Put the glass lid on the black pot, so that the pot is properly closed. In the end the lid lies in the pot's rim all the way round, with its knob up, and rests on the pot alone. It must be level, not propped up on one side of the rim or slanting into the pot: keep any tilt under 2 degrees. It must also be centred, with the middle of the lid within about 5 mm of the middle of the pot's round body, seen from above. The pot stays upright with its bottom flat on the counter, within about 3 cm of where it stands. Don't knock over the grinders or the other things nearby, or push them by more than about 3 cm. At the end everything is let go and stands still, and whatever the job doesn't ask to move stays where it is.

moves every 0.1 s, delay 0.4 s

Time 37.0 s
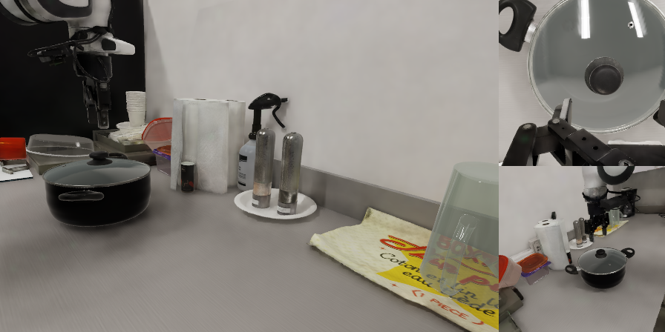C515 R411532437500600500437500578083e362412343

hold
hold
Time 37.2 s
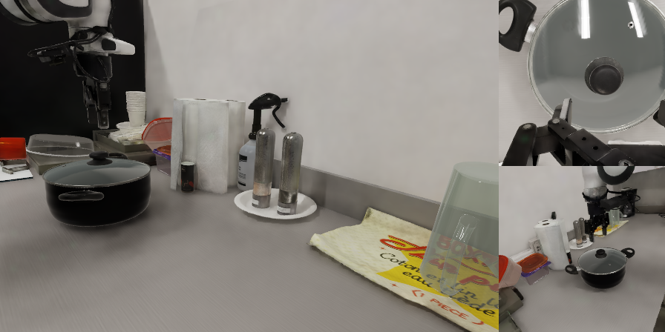C515 R411532437500600500437500578083e362412343

hold
hold
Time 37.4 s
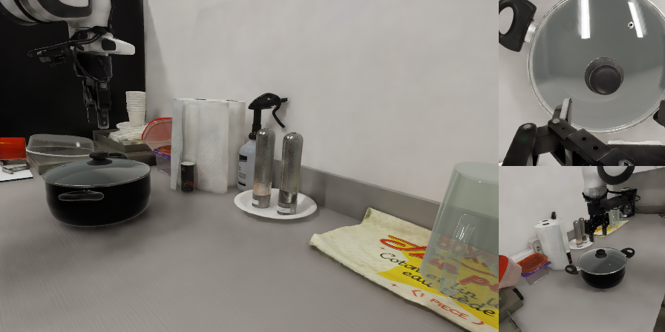C515 R411532437500600500437500578083e362412343

done
